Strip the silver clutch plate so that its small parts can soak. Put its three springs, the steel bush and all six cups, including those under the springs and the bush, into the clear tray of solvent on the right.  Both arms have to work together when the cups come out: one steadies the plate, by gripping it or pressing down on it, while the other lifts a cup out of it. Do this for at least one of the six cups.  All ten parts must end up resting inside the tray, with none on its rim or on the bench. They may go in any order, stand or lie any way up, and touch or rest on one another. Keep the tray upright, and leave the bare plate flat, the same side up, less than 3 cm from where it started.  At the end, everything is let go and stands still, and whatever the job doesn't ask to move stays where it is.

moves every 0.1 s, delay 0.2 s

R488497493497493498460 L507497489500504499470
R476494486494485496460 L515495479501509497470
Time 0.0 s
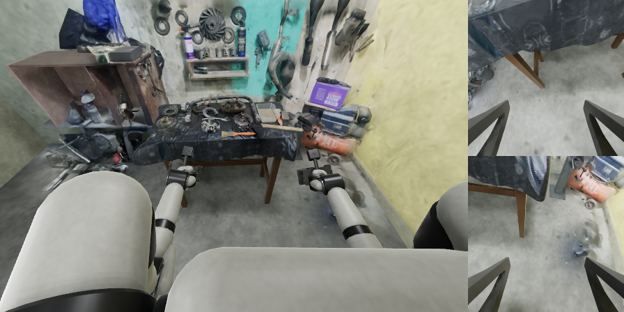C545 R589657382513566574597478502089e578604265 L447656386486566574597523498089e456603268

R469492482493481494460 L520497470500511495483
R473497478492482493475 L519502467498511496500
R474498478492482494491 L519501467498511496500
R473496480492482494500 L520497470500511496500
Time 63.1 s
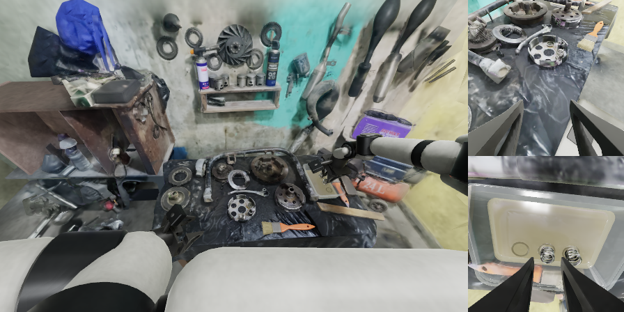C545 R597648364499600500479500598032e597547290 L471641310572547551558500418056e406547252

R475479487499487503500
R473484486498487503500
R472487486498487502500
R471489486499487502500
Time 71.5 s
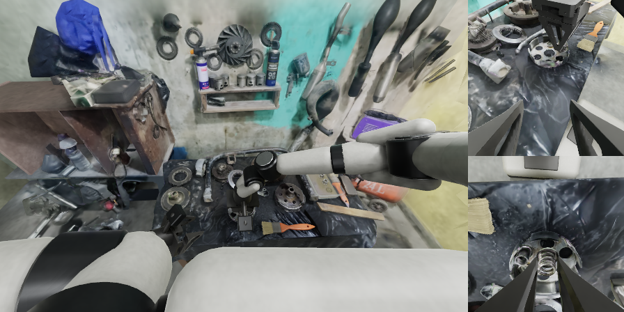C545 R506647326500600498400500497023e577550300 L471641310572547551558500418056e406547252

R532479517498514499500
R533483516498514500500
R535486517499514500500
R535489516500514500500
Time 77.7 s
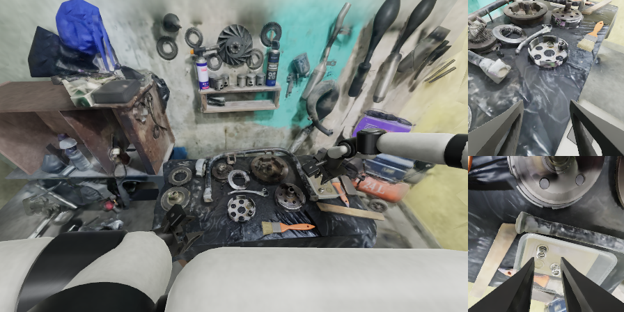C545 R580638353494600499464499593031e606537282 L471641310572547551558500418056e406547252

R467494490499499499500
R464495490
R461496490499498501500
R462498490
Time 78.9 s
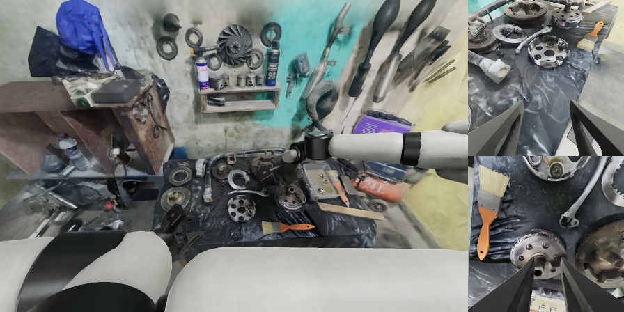C545 R541634344494600499461499592031e599540288 L471641310572547551558500418056e406547252

R464508487
R465509488499498498500
R469512489500498497500
R473514491501499497500
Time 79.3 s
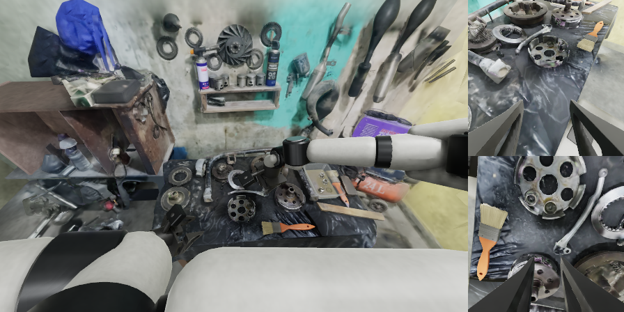C545 R525636340494600498459499591031e591545294 L471641310572547551558500418056e406547252

R485510493
R490512495500499498500
R493514498501499497500
R494514496
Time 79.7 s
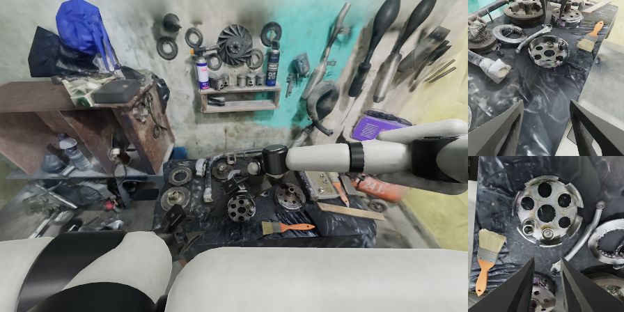C545 R515639337496600498457500590031e584549297 L471641310572547551558500418056e406547252

R494512494
R499511499
R502512499500500498500
R501510498
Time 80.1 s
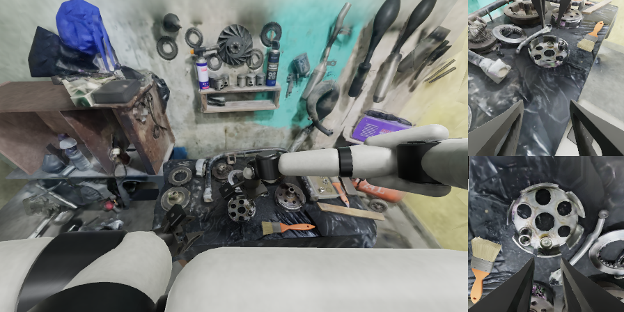C545 R513644337498600499456500590031e581552298 L471641310572547551558500418056e406547252

R499508497
R500508498
R501509498
R501508498
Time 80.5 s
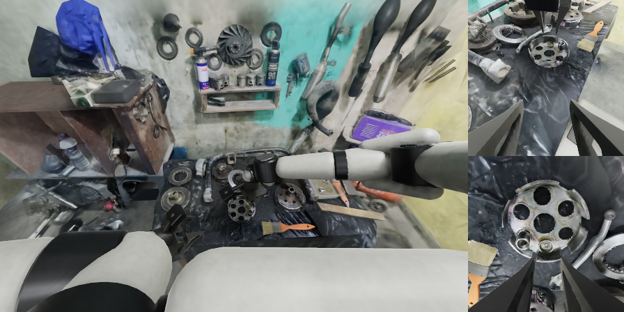C545 R513647337500600499457500590031e579554298 L471641310572547551558500418056e406547252

R500505497
R499502497
R500501498
R500501498
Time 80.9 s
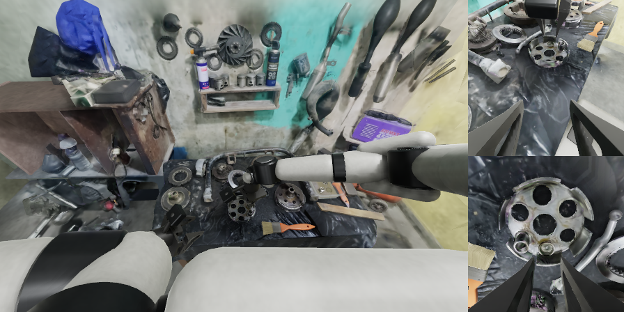C545 R513649337500600499457501590031e579556298 L471641310572547551558500418056e406547252

R500501498
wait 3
R499503499
R498505499
R498505498500499500500
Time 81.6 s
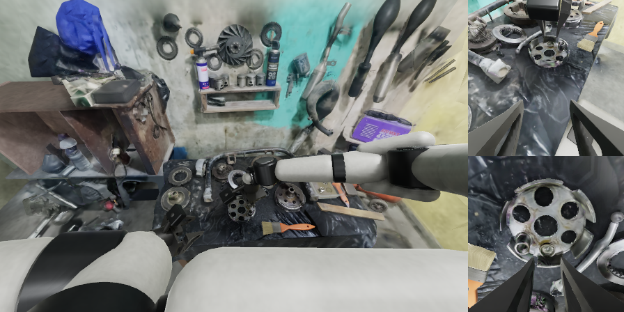C545 R513650337500600499456501590031e579556298 L471641310572547551558500418056e406547252

R499505499
R500505500
R500504500
R499504499
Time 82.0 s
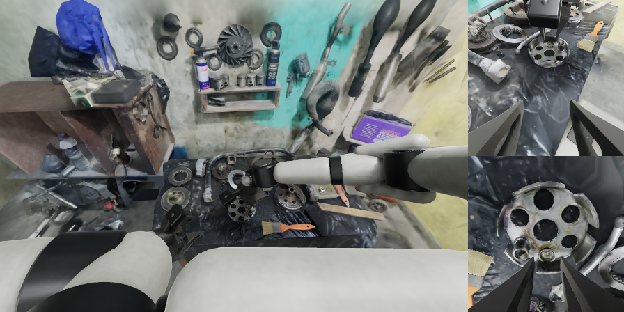C545 R513652336500600500456500590031e578557298 L471641310572547551558500418056e406547252

R499505500
R500504499
R500504499
R500505500
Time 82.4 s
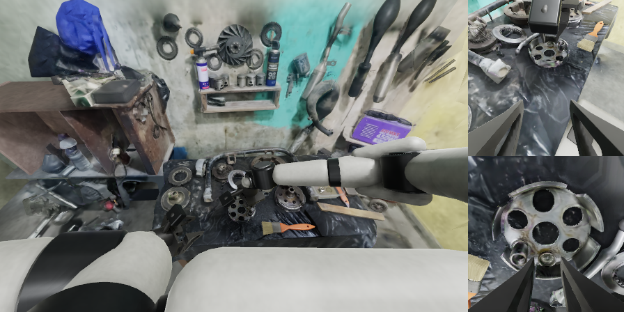C545 R513654336500600500456500590031e577558298 L471641310572547551558500418056e406547252

R500504500
R500503500
R499502500
R500503500
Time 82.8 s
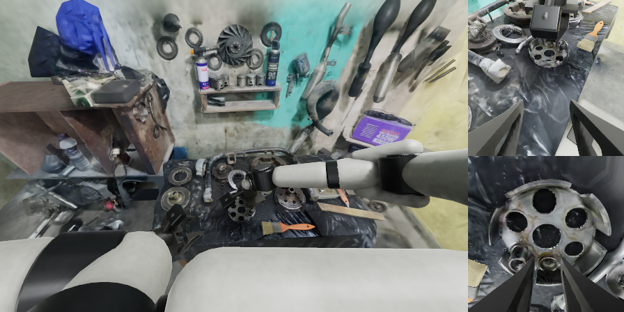C545 R513656336500600500456500590031e577560298 L471641310572547551558500418056e406547252

R500502500
R500502500
R500502500
R500503500
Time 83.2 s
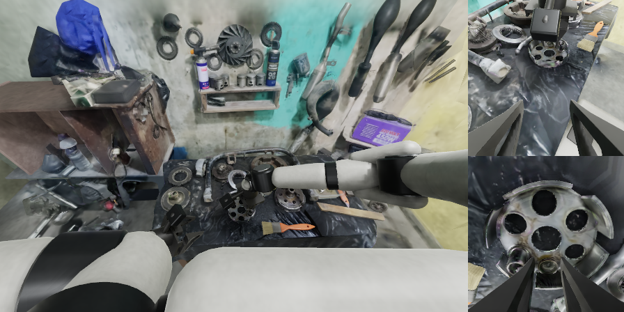C545 R513657336500600500456500590030e576560298 L471641310572547551558500418056e406547252

R500500500
R500500500
hold
hold
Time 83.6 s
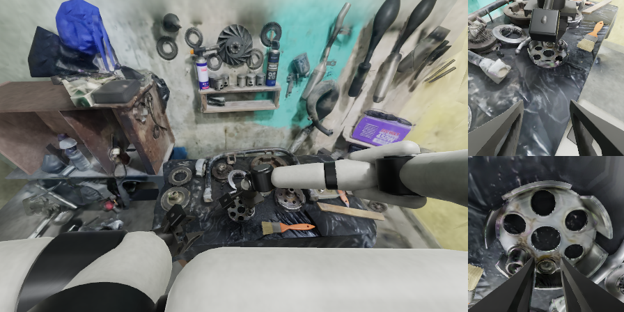C545 R512657337500600500455500589030e576560298 L471641310572547551558500418056e406547252

R500500499500500500487
R501500500500500500487
R501500500500500500493
R501500500500500500495
R501500499500500500495
R501500499500500500495
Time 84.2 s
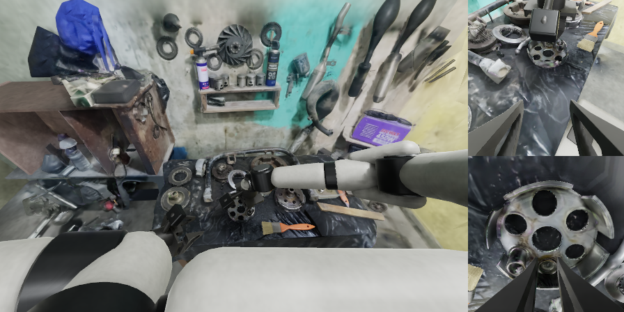C545 R512657337500600500455500589023e576560298 L471641310572547551558500418056e406547252

R501500499500500500505
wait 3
R499498499
R499496499
R499492499
R499489499
R498480498
R500473500
R504466503499503501500
R508463504498504502500
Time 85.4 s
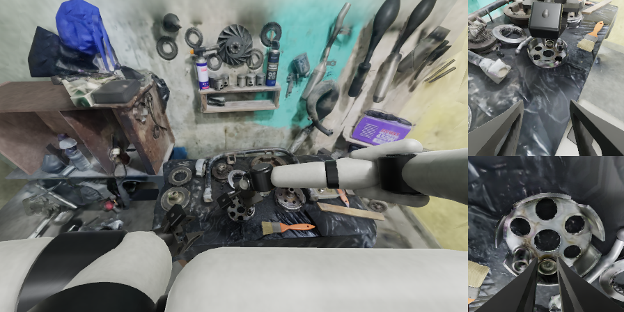C545 R510653335499600501454499589023e577558298 L471641310572547551558500418056e406547252

R520466509498505502500
R527470514499505502500
R533478514499505501500
R535483513499504502500
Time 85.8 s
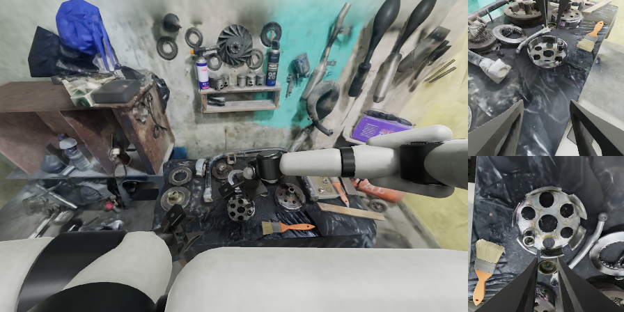C545 R513642336496600498457500590023e583551297 L471641310572547551558500418056e406547252

R534486513499504501500
R536488515500504500500
R535490515500504500500
R535491515500504500500
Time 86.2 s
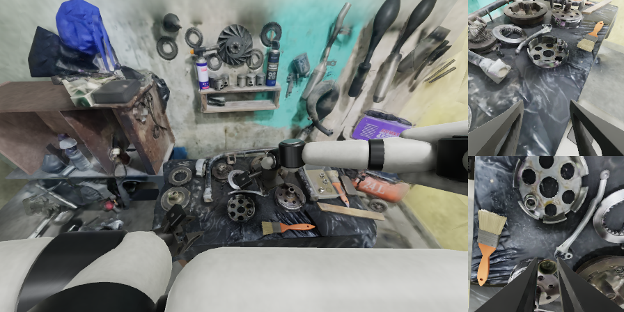C545 R526637341494600497461500592023e591546293 L471641310572547551558500418056e406547252

R536493515500504500500
R537494515500504500500
R537494516500505500500
R537495515500505500500
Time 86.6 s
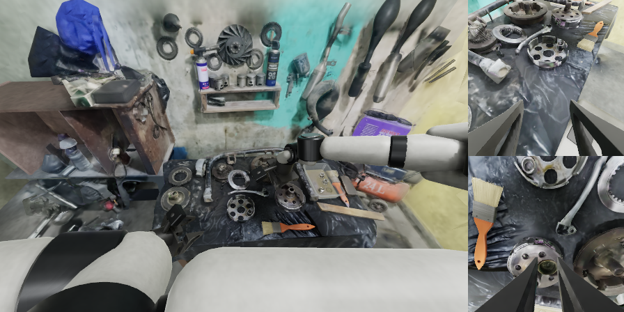C545 R539636345493600498464500593023e597543290 L471641310572547551558500418056e406547252

R536495514500504500500
R536495513500504500500
R535497513499504500500
R535497513499505500500
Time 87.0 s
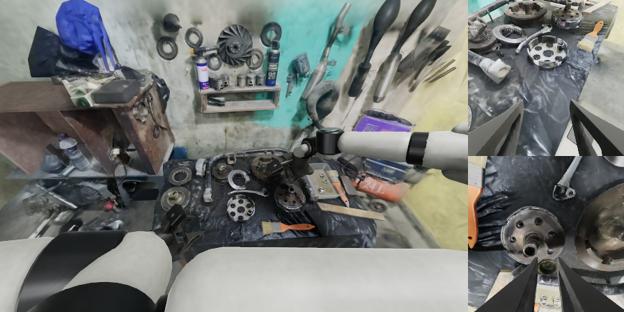C545 R553635351493600499469499595023e601541287 L471641310572547551558500418055e406547252

R535498513500505500500
R534500512500504500500
R534503512499504500500
R534504512499504500500
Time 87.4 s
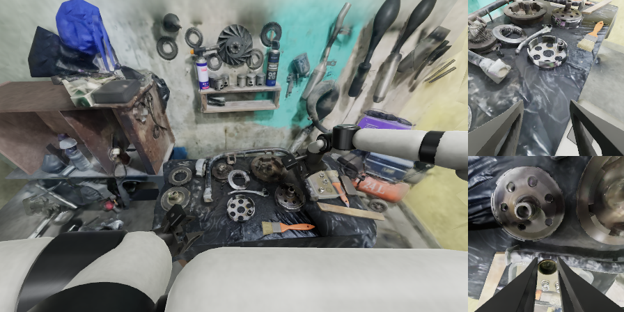C545 R565635356493600499473499596023e603540285 L471641310572547551558500418055e406547252

R532508512500504499500
R529511512501503498500
R521515509501502497500
R513517508501502498500
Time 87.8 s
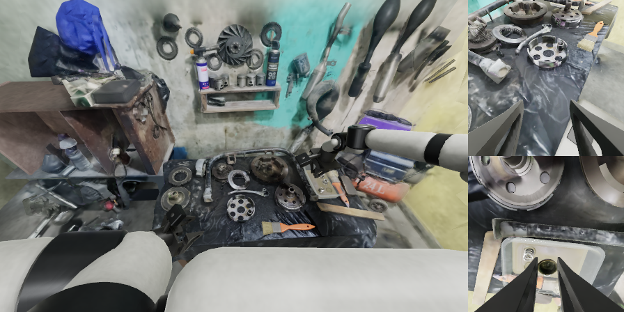C545 R579638360494600499478500598023e603542285 L471641310572547551558500418055e406547252

R503510507
R500509505501501499500
R499510506501501498500
R499509506
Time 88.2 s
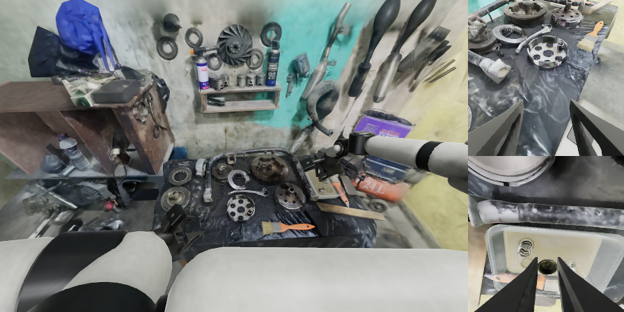C545 R587646362498600499482501598023e601548287 L471641310572547551558500418055e406547252

R499508504e498510500
R499505505502501500500e499508500
R498505502
R497505501500501499500
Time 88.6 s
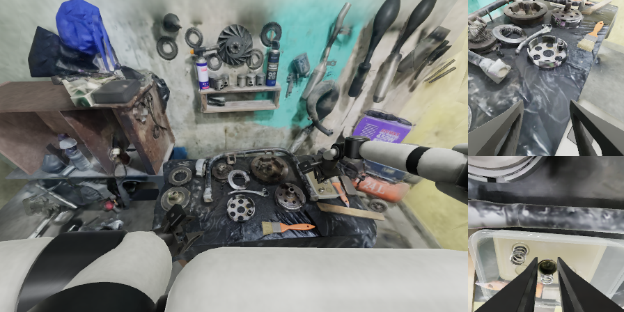C545 R588651363499600500483500598023e599551288 L471641310572547551558500418055e406547252

R499505502
R499505502
R499505502
R498502504
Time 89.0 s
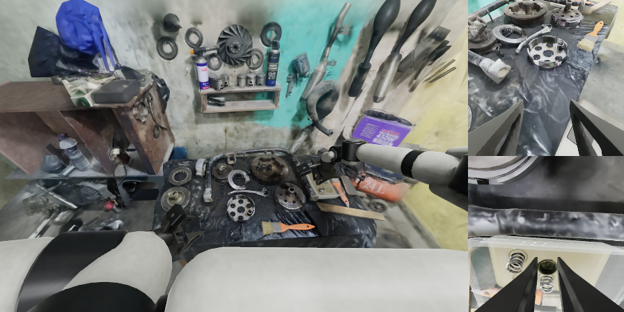C545 R587654363500600500483500599023e599553288 L471641310572547551558500418055e406547252

R499498505
R498495505
R498495504
R499495504
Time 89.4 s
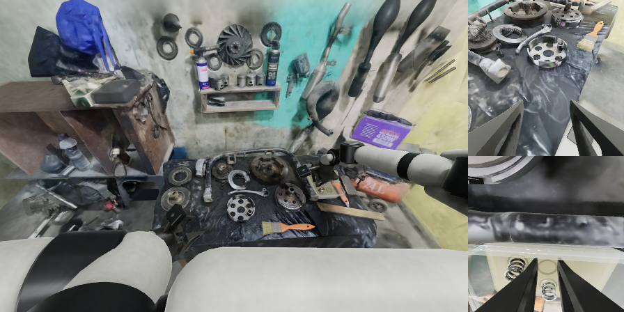C545 R587656362501600499484501599023e598555289 L471641310572547551558500418055e406547252

R499495504
R499496504
R499496503
R499497502
R500498501
hold
R500499500500500500514
R500499500500500500509
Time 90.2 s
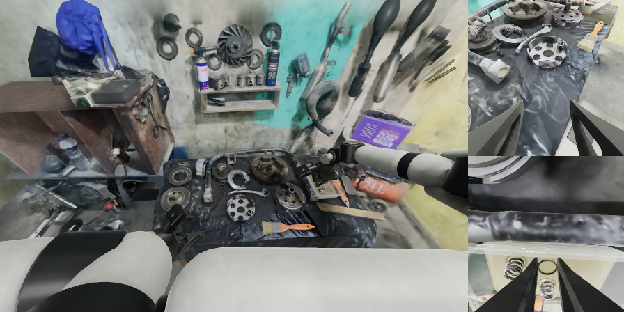C545 R587656363500600499484501599023e598555289 L471641310572547551558500418055e406547252

R500499500500500500505
hold
hold
hold
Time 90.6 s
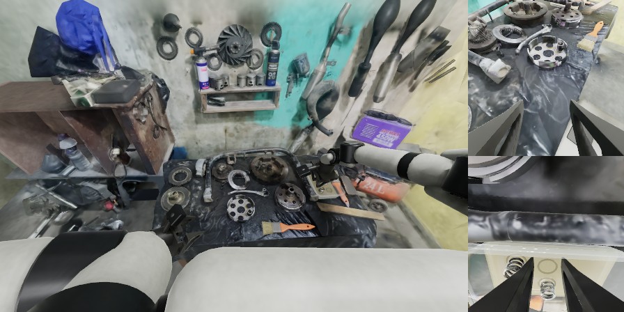C545 R587656363500600499484501599032e598554289 L471641310572547551558500418055e406547252

R500489500
R500479500
R500468500500502502500
R503464497499505504500
R495468492498506506500
R487474488498507507500
